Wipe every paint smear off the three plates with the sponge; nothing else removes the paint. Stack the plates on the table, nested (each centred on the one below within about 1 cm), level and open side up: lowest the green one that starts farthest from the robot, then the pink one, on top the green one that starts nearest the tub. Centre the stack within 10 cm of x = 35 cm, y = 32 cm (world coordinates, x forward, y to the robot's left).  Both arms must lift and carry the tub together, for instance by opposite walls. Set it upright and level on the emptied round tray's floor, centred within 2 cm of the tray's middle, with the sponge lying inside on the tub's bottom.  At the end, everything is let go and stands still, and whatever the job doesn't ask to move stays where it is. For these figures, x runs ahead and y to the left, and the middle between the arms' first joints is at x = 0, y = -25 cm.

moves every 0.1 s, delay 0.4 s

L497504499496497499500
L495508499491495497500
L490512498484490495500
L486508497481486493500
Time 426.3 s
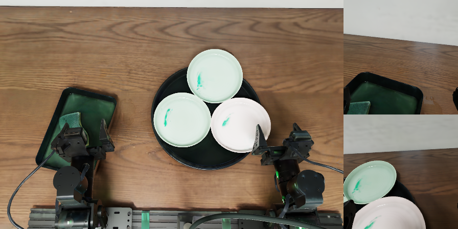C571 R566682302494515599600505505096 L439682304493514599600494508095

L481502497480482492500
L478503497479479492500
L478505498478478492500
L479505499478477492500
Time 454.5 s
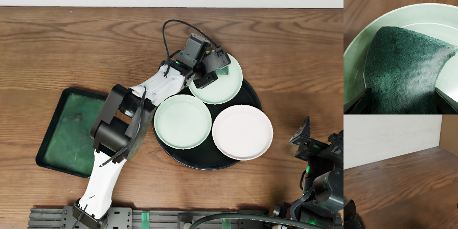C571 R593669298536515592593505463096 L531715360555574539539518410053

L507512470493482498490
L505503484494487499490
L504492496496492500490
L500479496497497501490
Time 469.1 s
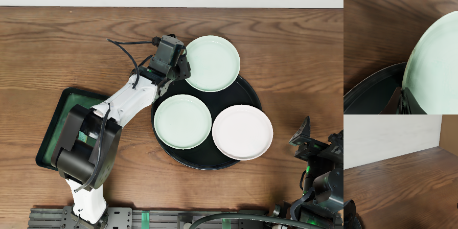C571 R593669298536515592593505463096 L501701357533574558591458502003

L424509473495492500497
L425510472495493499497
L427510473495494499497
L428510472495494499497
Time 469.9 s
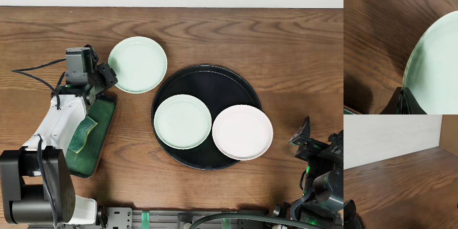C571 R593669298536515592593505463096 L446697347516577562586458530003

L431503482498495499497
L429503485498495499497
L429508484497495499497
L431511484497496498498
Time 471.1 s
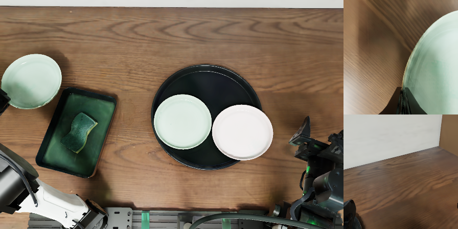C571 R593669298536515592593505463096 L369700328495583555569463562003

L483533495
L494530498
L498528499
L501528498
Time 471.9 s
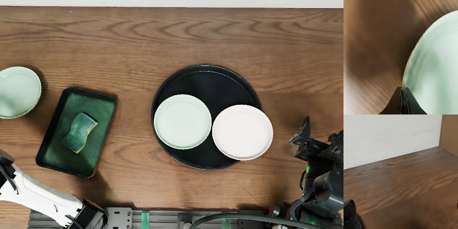C571 R593669298536515592593505463096 L351715325491584553564464568003

L510525492497500494497
L510525492497500494497
L510524492497500494497
L509521492498500495497
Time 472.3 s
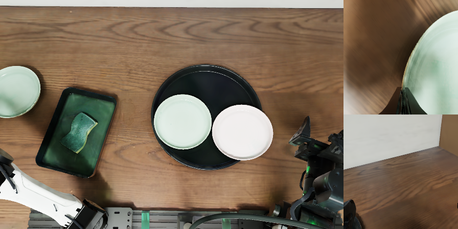C571 R593669298536515592593505463096 L349716326489583554565465567003

L506513495499500497497
L502505498
L502504498
L502504498
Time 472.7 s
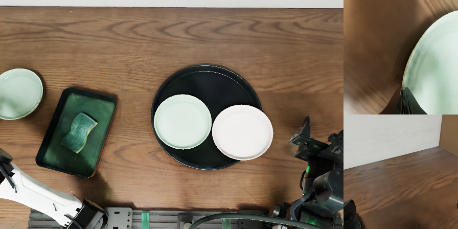C571 R593669298536515592593505463096 L351720325492585553564464568003

L502504498
L501504498
L501503498
L501503498
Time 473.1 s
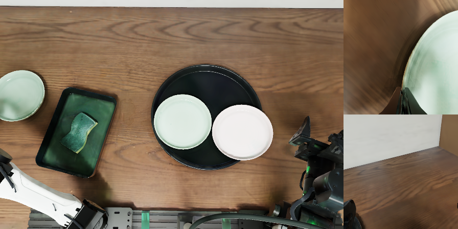C571 R593669298536515592593505463096 L351721324492584553563463568003

L501503498
L501503498
L501503498
L501503498
L501503498
L501503498
L501503499
L501502499
L501502499
L501502499499500499520
L501501499499500499520
L499498501500500500513
L496493502
L491485506
L486477510
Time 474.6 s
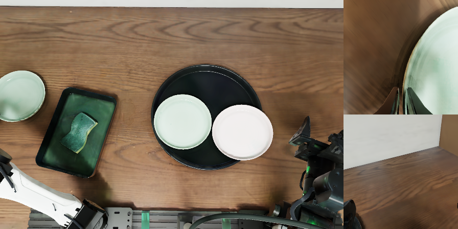C571 R593669298536515592593505463096 L352722323494585553563462568015

L483464510502499503500
L480452510503499506500
L490435510506503507500
L498420510508506508500
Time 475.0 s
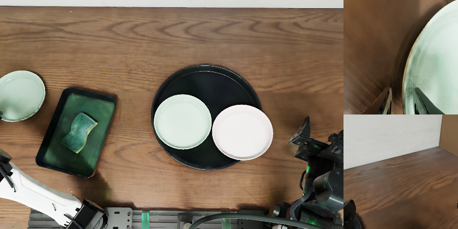C571 R593669298536515592593505463096 L353723323497586551562462568021

L523424512510513509500
L541429519513518510500
L562445519513522507500
L577462520511525503500
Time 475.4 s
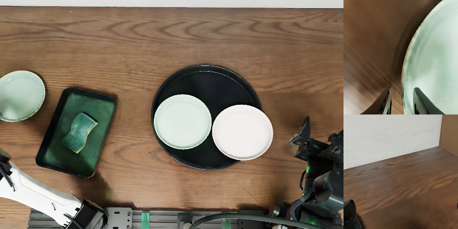C571 R593669298536515592593505463096 L356720320503589545560462571021

L580469519511526501500
L578468518512525501500
L577466518513525501500
L577467517513524501500
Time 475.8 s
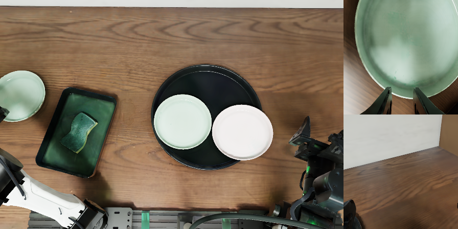C571 R593669298536515592593505463096 L370709320509588546571462559021

L578469517513524500500
L579471516512523499500
L578471517512523498500
L578471517512522498500
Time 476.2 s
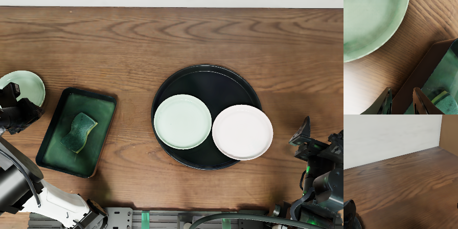C571 R593669298536515592593505463096 L398709321525587543582458538021

L579472517513522497500
L580473516512521496500
L581474515511520494500
L581474515510519493500
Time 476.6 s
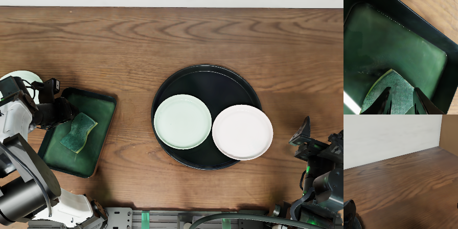C571 R593669298536515592593505463096 L425708321538586535588455514021

L582474514510519493500
L583474513509519492500
L584476513507519491500
L585477516506519491500
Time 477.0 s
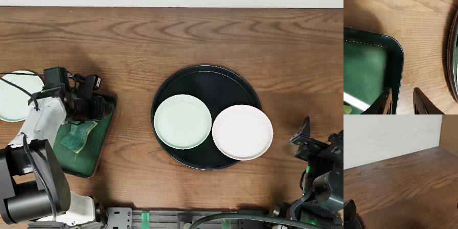C571 R593669298536515592593505463096 L451708323548584526588453488021

L587475520507519490500
L588474520508519490500
L589477518507519489500
L590479517507520489500
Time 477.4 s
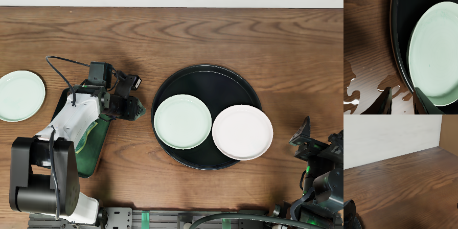C571 R593669298536515592593505463096 L477709321555582513581451466021

L587480515506519488500
L583480514506519488500
L569478512506515489500
L557477510505513489500
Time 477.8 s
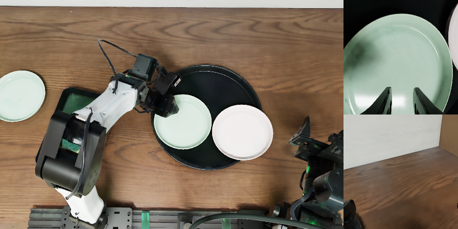C571 R593669298536515592593505463096 L503711323559580500569449448021

L539474508505509490500
L527472508505505491500
L519470507505503491500
L518470507504503492500
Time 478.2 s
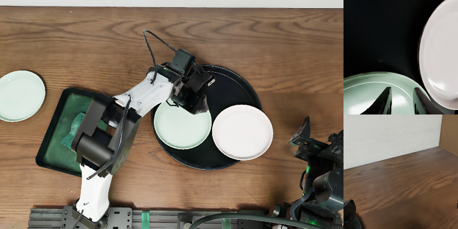C571 R593669298536515592593505463096 L525714325561578489556447437021

L518470507504503492500
L518470508505502491500
L514476505504502493500
L509482502503501495500
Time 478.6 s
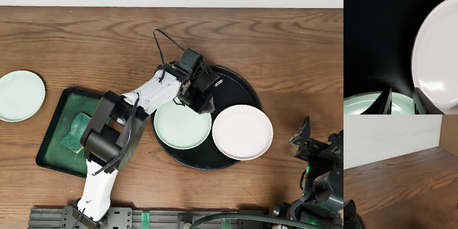C571 R593669298536515592593505463096 L528715325562578487554447435021

L506484504503500496500
L503488503502500497500
L502489503
L501490503
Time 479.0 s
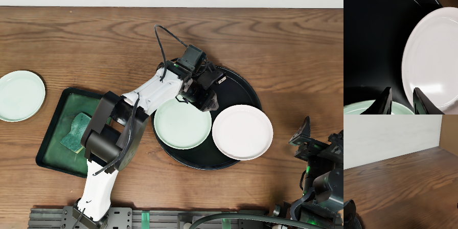C571 R593669298536515592593505463096 L531711326565575487550445433021

L500492503
L500495502
L500498501
hold
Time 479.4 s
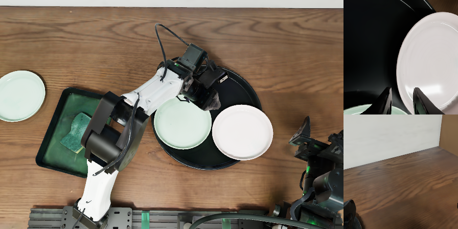C571 R593669298536515592593505463096 L533710326566574487548445432021

hold
hold
L503509499500500501514
L507518497500500501514
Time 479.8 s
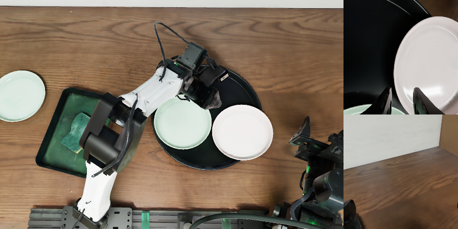C571 R593669298536515592593505463096 L533708327567573488547445431021

L511528493499500501507
L511540487497499503500
L507549484494499506500
L502555485492498508500
L500554489492498508500
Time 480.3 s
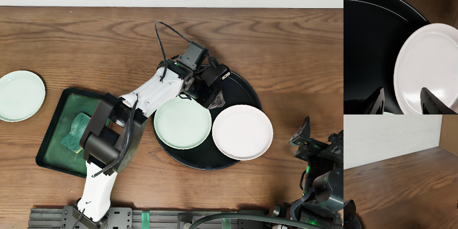C571 R593669298536515592593505463096 L535706329570571491545447429035

L499551490492498508500
L496544490493499508500
L495538491494499508500
L494532493495499507500
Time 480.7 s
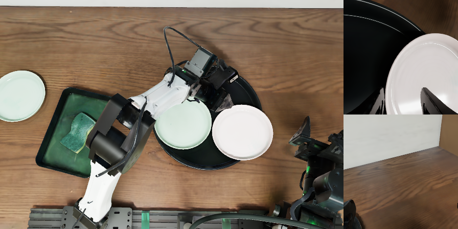C571 R593669298536515592593505463096 L542709328572569492543447427035

L494530494495499506500
L494530494496499506500
L494530494496499506500
L494526494496499506500
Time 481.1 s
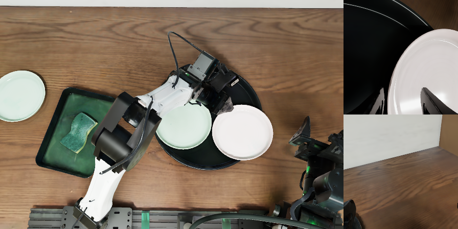C571 R593669298536515592593505463096 L543714327571570491544446428035

L495516495497499504500
L497508496
L497505496
L498504497
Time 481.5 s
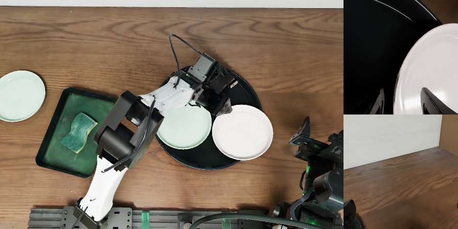C571 R593669298536515592593505463096 L542718326569572490546446430035

L498502498
L499501498
L499501498
L499501498
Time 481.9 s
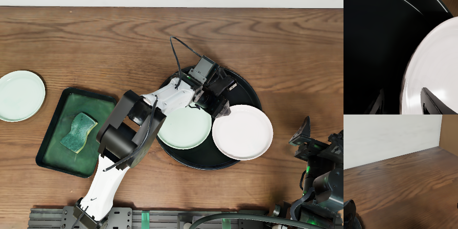C571 R593669298536515592593505463096 L541721326567573490548446431035

hold
hold
hold
hold
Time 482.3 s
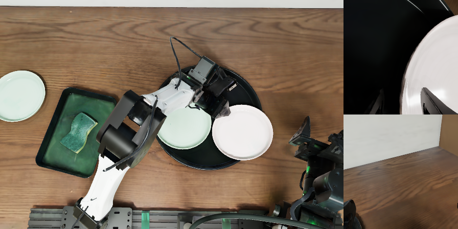C571 R593669298536515592593505463096 L541721325567573489548446431035

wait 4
L500500500500501500465
L500500500500501500465
L501499501501501499488
L501498502
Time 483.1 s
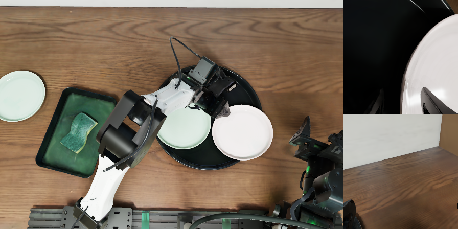C571 R593669298536515592593505463096 L541721325567574489548446431035

L501498501
L501498501
L506491505
L510485509
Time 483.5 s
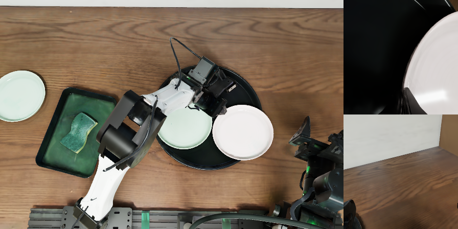C571 R593669298536515592593505463096 L541722325566574489549446432003

L515477509
L519471509503500498498
L517461506503500498498
L513454506502499498498
L509450509503499497498
L509446512505499495498
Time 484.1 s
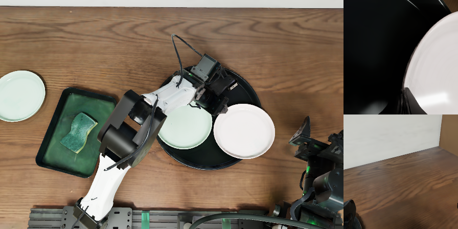C571 R593669298536515592593505463096 L542719325565575487549445432003

L508453511506499495497
L508458511507499494497
L507462510507499494498
L506464509506499494498
